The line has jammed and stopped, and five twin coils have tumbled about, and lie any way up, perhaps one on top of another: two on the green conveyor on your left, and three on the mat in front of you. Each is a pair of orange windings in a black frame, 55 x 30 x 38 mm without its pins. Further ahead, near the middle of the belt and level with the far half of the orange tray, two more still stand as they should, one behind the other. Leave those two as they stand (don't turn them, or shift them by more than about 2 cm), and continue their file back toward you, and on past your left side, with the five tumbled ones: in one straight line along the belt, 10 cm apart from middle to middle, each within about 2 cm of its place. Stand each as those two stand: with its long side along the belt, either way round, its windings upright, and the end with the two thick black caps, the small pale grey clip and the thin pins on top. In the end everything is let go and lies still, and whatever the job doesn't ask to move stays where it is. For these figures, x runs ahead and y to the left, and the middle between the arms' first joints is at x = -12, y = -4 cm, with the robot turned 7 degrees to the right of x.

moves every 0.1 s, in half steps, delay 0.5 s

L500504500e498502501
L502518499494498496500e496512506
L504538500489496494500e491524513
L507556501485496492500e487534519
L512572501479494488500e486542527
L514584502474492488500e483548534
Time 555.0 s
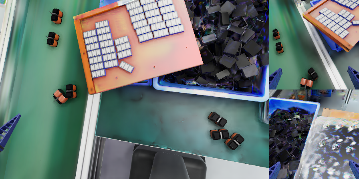C579 R592592274490556582599502511104e604595175 L402595253540558571587500451103e387555140

L520592504472492491500e485554543
L523600507468490493500e485558549
L526600508469490495500e486556555
L525600510469488499500e489554561
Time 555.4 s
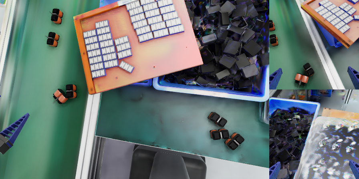C579 R592592274490556582599502511104e604595175 L403605253541563566588491454103e385560143

L521596512469486504500e491552566
L519588517471486509500e496548571
L512580521476486514500e497542572
L507568525479486517500e500536571
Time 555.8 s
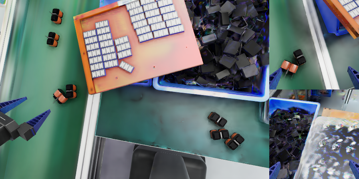C579 R592592274490556582599502511104e604595175 L405622254540573556591479463103e382569150

L502556528483484519500e501530568
L497542532490484520500e503522563
L493532532494486520500e504518556
L491522528495486518500e505514548
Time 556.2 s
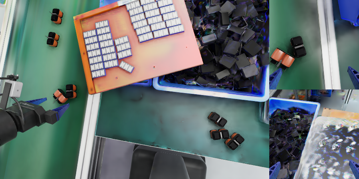C579 R592592274490556582599502511104e604595175 L408644256529586541595476481103e381581165

L493514528499488516500e504508542
L493508523501492513500e503504530
L497504512501496506500e503504516
L497502504e502502508
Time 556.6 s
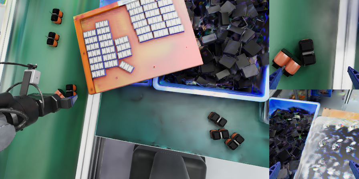C579 R592592274490556582599502511104e604595175 L407655262511593534599489496103e381586178

hold
hold
hold
hold
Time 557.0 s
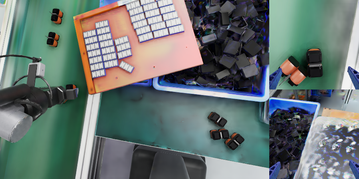C579 R592592274490556582599502511104e604595175 L405657267500594534600499504103e382588185

L501508502500498500460
L499516503500498500460
L502522504500498500460
L502522504500498500476
L503520505500498500488
L500520504500496500500
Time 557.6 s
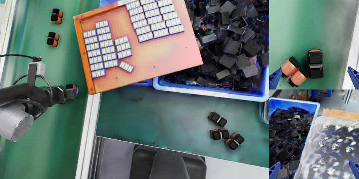C579 R592592274490556582599502511104e604595175 L405658268498594534600500505097e382588186

L502522504
L502524504
L501524506
L501526506
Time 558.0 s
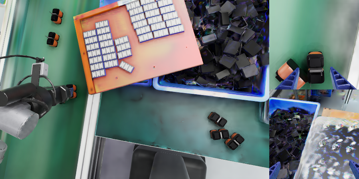C579 R592592274490556582599502511104e604595175 L405662268498594534600500506048e383590186

L502520504
L502516504
L502508504500500500473
L501502502500500500473
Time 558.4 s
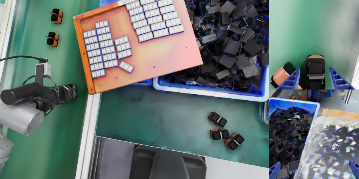C579 R592592274490556582599502511104e604595175 L405666269497594534600500508047e385592187

L501500502500502500484
L500500500500500500490
L500500500500500500490
L500500500500500500490
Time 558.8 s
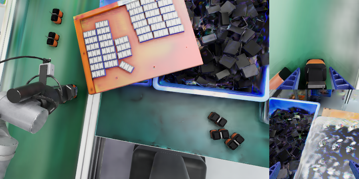C579 R592592274490556582599502511104e604595175 L405670270497594534600500508041e386594187

L502488499
L502478499
L499472503
L498472501
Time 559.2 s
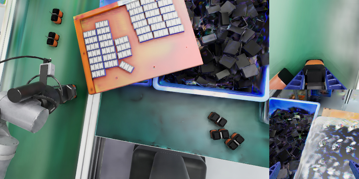C579 R592592274490556582599502511104e604595175 L405671270497594534600500508030e386594187

L498472501
L501472502
L501472502
L500472500
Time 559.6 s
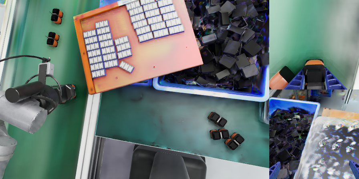C579 R592592274490556582599502511104e604595175 L405668270497594533600500508030e386593188

L498482501
L498494501
hold
hold
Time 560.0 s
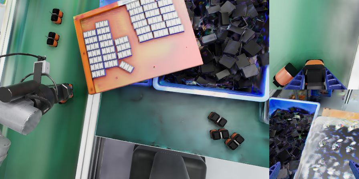C579 R592592274490556582599502511104e604595175 L405663270497594533600500508030e384591188

L495500504e501500502
L485500516501502502490e502502510
L471500533501504502490e506504522
L459500548499506503490e506504532
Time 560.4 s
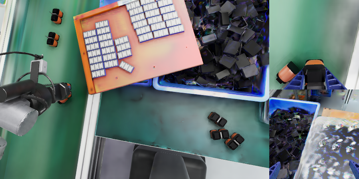C579 R592592274490556582599502511104e604595175 L405660270497594534600500508030e384590188

L448498558500506504490e511504541
L446496563502508504490e512504545
L446498563501508502490e514502549
L448496562500508500490e516498552
L452494558501510497490e517496554
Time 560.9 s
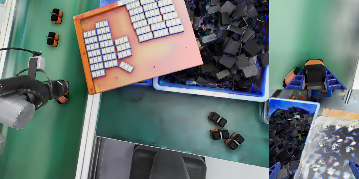C579 R592592274490556582599502511104e604595175 L402661273497594533600501505030e384591190

L459494553500510496490e518494551
L466496545500508496490e518492547
L476496538502508495490e515492542
L483498530502506495490e514492533
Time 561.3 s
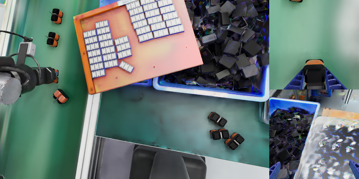C579 R592592274490556582599502511104e604595175 L390661286497594533600505497030e387591200

L491498522500504496490e510494526
L496498515e508496516
L501498506e503498505
hold
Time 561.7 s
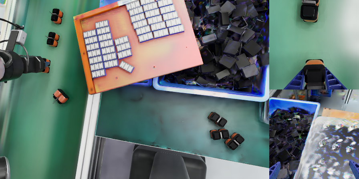C579 R592592274490556582599502511104e604595175 L382660295501594533599503488030e390590210

hold
hold
hold
L500510500
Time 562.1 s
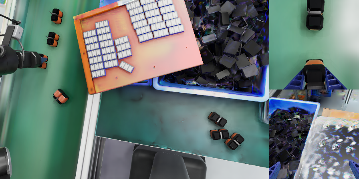C579 R592592274490556582599502511104e604595175 L380660299504594533599501486030e392589215

L500520500
L502528499
L500528500
L500526500
L500526500
L501520502
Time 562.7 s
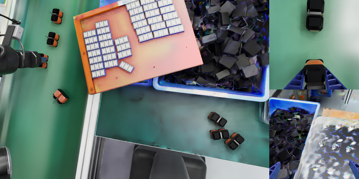C579 R592592274490556582599502511104e604595175 L380661299504594533599500486030e392589215

L500518500
L498512501
L500510500
L501504502500502500524
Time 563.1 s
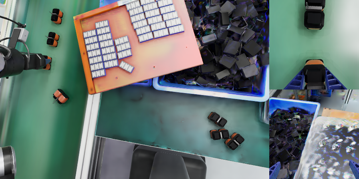C579 R592592274490556582599502511104e604595175 L380667299505594533599500486030e394591215

L501502502500502500524
L501500502502500499517
hold
hold
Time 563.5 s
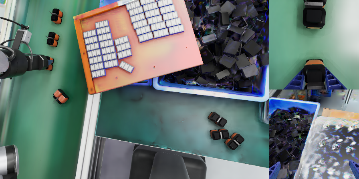C579 R592592274490556582599502511104e604595175 L380670299505594533599500486030e395591216

hold
hold
L501492497
L500480496
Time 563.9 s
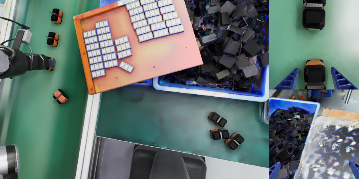C579 R592592274490556582599502511104e604595175 L380670299505594534599500485053e395591216

L497474495
L498472496
L497474495
L498472496
L497474495500500500524
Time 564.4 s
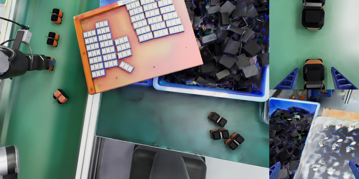C579 R592592274490556582599502511104e604595175 L380669299505594534599500485053e394591216

L498474496500500500524
L498474496500500500513
L499474498
L499474498
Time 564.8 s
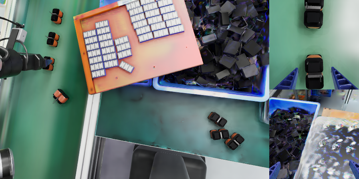C579 R592592274490556582599502511104e604595175 L380664298505594534599500485053e392590214

L499472498
L499472498
L498474501
L498474501
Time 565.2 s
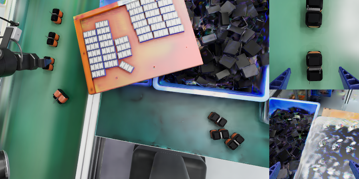C579 R592592274490556582599502511104e604595175 L380658297505594534599500485076e390589212

L501472502
L502480504
L501492502
hold
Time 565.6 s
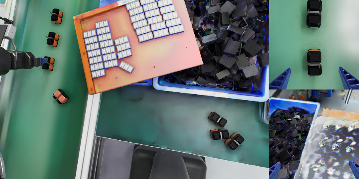C579 R592592274490556582599502511104e604595175 L380653297505594533599500485076e389587212

hold
hold
hold
L496500502e500500500
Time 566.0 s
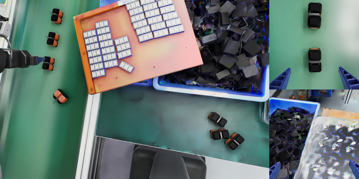C579 R592592274490556582599502511104e604595175 L380649297505594533599500485076e388585212

L488502503502498504500e499498498
L476504509506494508500e495498494
L463508511508492512500e493498490
L452510511509492515500e492498488
L445508515512490516500e491496486
L439508516516490519500e490494483
L433504516517492521500e487494482
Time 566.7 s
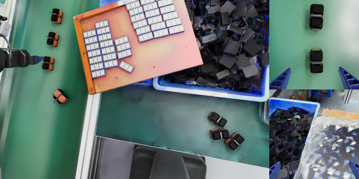C579 R592592274490556582599502511104e604595175 L378649298503594535599501487076e388585212

L430502515517494523500e486492480
L429496518522494523500e485490478
L434496515522498523500e486490476
L445492515524502522500e486490476
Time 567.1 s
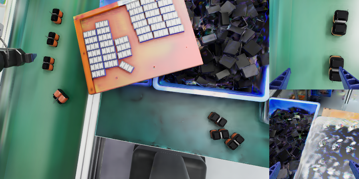C579 R592592274490556582599502511104e604595175 L368650301491590543599513495076e386584209

L453488513523506520500e485488474
L465488510522512518500e485486474
L480488509523516516500e485484474
L496494502519522513500e485482474
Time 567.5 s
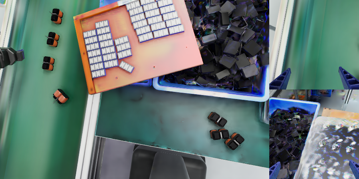C579 R592592274490556582599502511104e604595175 L354649306475579556596528503076e383583205

L514500496518526509500e487482473
L526504490516528506500e488482475
L542514480510532502500e489480476
L554520468505536497500e489478476
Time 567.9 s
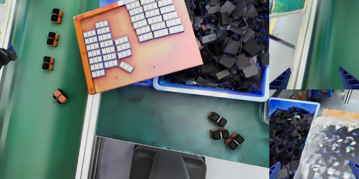C579 R592592274490556582599502511104e604595175 L345645310469563571591540504076e380580199

L564526457501536493500e490478478
L568532443498536490500e492480477
L575534434496536486500e492480479
L573538421491534485500e493480481
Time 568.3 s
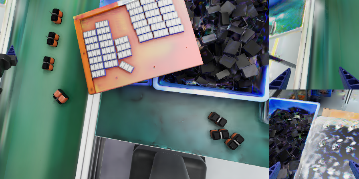C579 R592592274490556582599502511104e604595175 L349644310480551584589545493076e377576194

L574536414487534482500e492480484
L572534409484532481500e494480487
L563532404483528482500e494480487
L557528405483524482500e497482488
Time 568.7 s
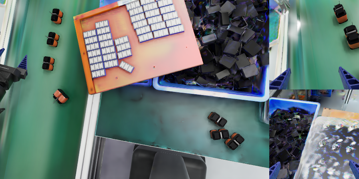C579 R592592274490556582599502511104e604595175 L360647303503549587587541474076e376572190

L551522407483522484500e498484490
L546516414483520484500e498486490
L538512425484516485500e497488493
L526508439487512491500e497490495
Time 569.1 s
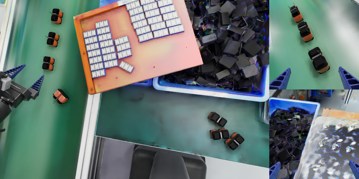C579 R592592274490556582599502511104e604595175 L376654286530553579583527450076e374568187

L518506454490508494500e498492496
L512504474495506494500e499496498
L506502489e500500500
hold
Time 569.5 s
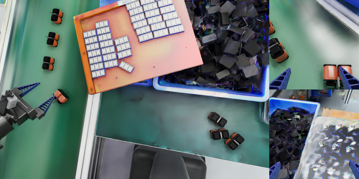C579 R592592274490556582599502511104e604595175 L388658266551556565575508434076e374565185

hold
hold
hold
L503512501
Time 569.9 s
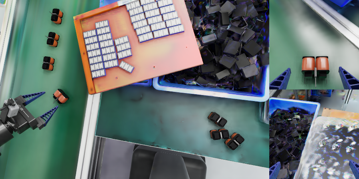C579 R592592274490556582599502511104e604595175 L392659259557557559571500430076e373563185

L507522506
L509526509
L507524510
L507526510
L507526510
L507524510
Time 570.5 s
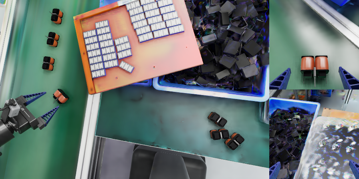C579 R592592274490556582599502511104e604595175 L392660259558557558571500430076e374565185

L507522510
L506518508
L505516506
L502510504499500503466
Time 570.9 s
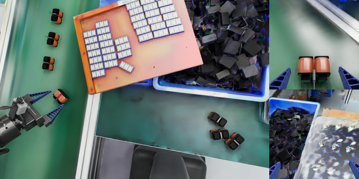C579 R592592274490556582599502511104e604595175 L394665260558557558571500430076e375570186

L499504503499500503466
L500498500500502500479
L499500498500500500489
L500500500500500500489
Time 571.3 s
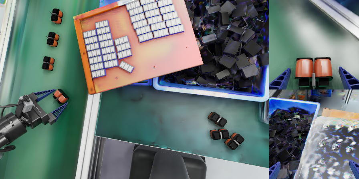C579 R592592274490556582599502511104e604595175 L396669262558557558571500430076e376574187

L501500502500500500489
L500490500
L500478500
L498472501
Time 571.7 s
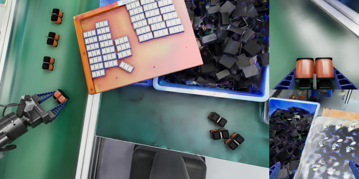C579 R592592274490556582599502511104e604595175 L396670262557558558571500429055e376575187

L501474502
L500474500
L500472500
L500474500
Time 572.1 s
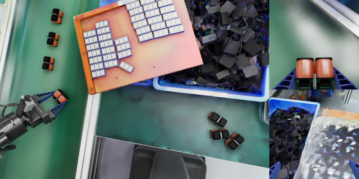C579 R592592274490556582599502511104e604595175 L396669262557558558571500430055e376574187

L501474502
L501484502
L500494500
hold
